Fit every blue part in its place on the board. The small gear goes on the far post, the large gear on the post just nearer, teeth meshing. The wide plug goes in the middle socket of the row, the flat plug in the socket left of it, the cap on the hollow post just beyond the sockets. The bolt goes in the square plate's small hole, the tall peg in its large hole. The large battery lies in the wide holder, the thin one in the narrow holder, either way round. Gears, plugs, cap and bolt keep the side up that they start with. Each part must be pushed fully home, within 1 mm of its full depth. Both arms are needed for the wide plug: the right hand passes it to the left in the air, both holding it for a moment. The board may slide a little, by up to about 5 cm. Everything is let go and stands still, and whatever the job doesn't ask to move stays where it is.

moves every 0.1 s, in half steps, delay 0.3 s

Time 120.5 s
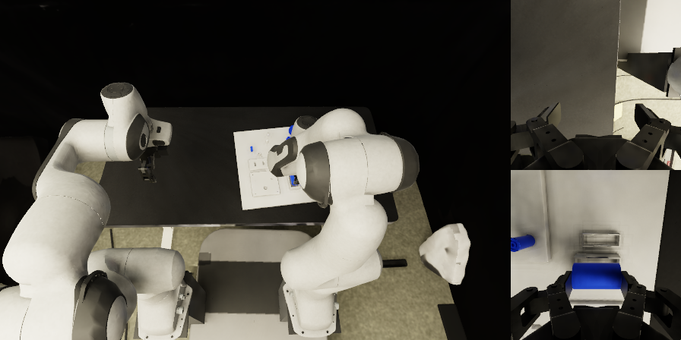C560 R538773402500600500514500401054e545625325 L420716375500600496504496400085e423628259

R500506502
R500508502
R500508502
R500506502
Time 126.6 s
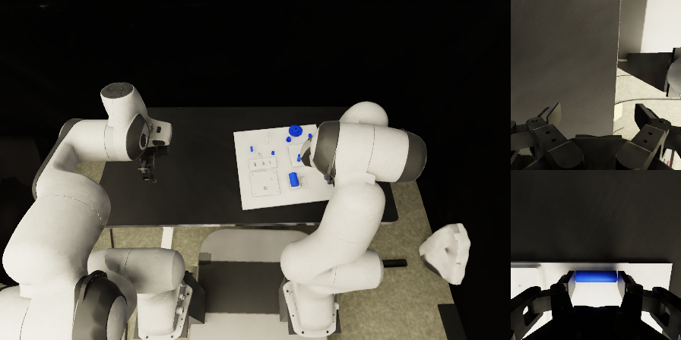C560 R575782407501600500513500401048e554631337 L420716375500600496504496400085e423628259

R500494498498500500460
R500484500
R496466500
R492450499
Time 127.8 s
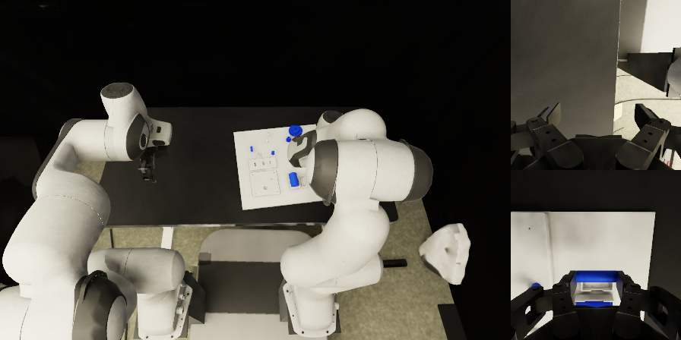C560 R556769403501600499513499401046e549625323 L420716375500600496504496400085e423628259

R496522504
R498514504
R498504504
R498500504
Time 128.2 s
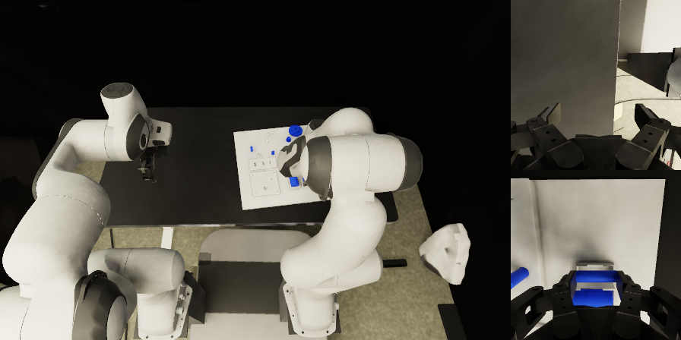C560 R549776401501600500513500401046e547626327 L420716375500600496504496400085e423628259

R500498504
R500496504
R500496504
hold
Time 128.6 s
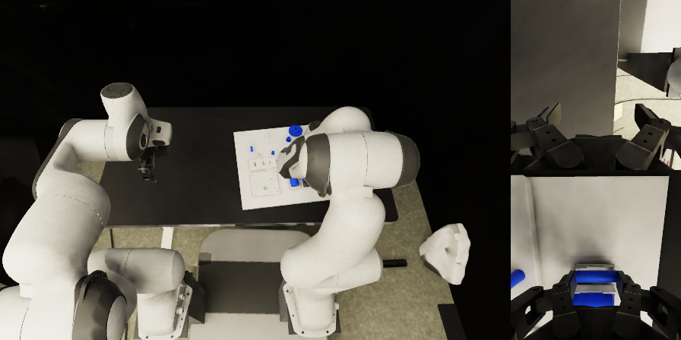C560 R549778401501600500513500401046e547627329 L420716375500600496504496400085e423628259

hold
hold
R498500500
R498502500
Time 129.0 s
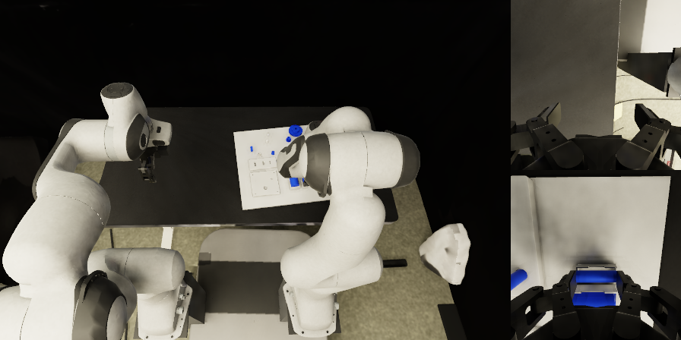C560 R549778402501600500513500401046e547627329 L420716375500600496504496400085e423628259

R500504498
R500506498
R500508500
R500506502
R500506502
R500508502
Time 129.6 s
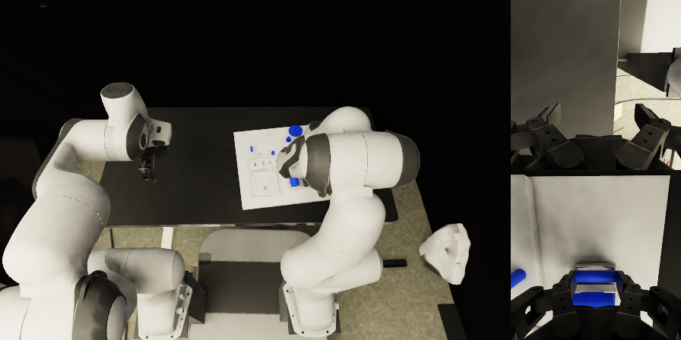C560 R549778402500600500513500401046e547627329 L420716375500600496504496400085e423628259

R500506502
R500504502
hold
hold
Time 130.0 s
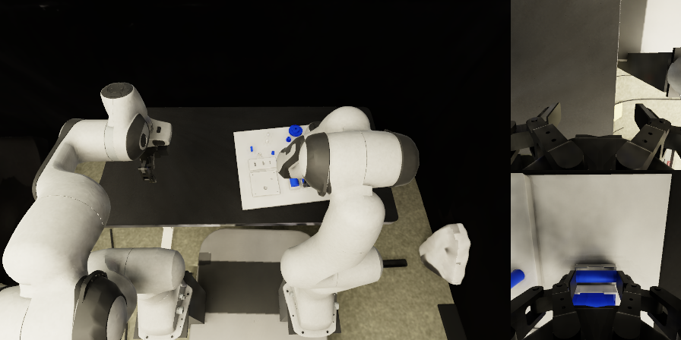C560 R549779402500600500513500401046e547627330 L420716375500600496504496400085e423628259

hold
R502504500
R502506500
R500508500
R500508502
R500506502
R500506502
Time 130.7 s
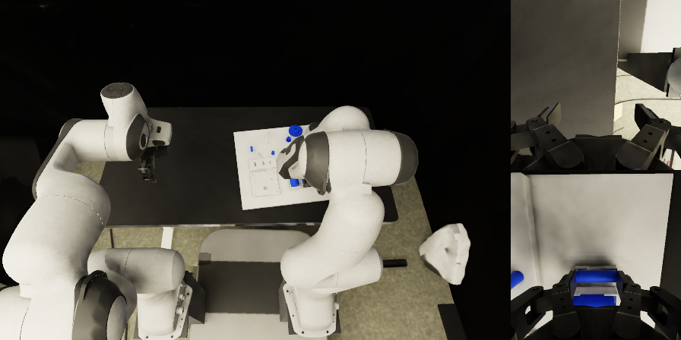C560 R549780402500600500513500401046e547628331 L420716375500600496504496400085e423628259

R500506502
R500506502
R500506502
hold
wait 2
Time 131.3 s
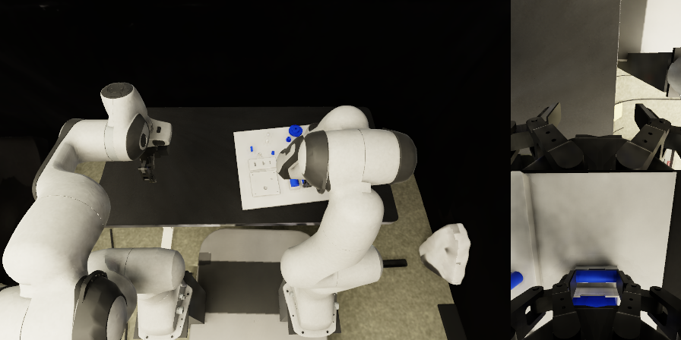C560 R549781402500600500513500401046e547628332 L420716375500600496504496400085e423628259

R500498500500500500514
R500498500500500500509
R500498500500500500509
hold
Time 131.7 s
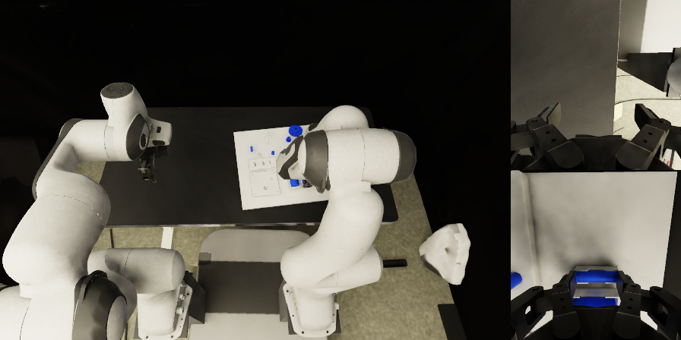C560 R549781402500600500513500401046e547628332 L420716375500600496504496400085e423628259

R500494498
R500490498
R500488498500500500477
R500494498500500500477
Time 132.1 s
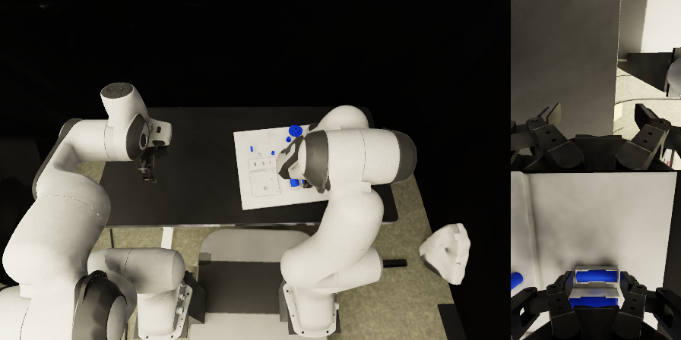C560 R549780402500600500513500401055e547628332 L420716375500600496504496400085e423628259

R500500498500500500480
R500502500500500500488
R500504500
R500506500
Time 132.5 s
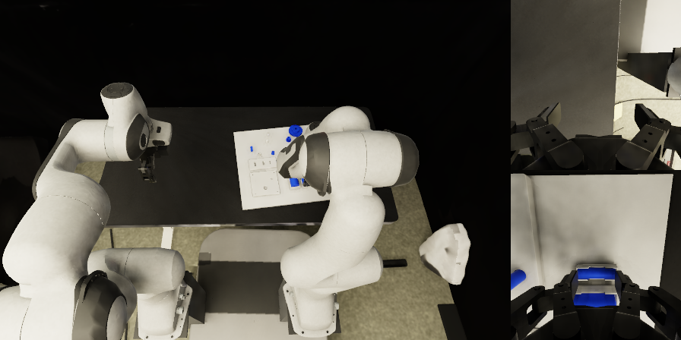C560 R549779402500600501513501401040e547627330 L420716375500600496504496400085e423628259

R500508500
R500508500
R500504502
hold
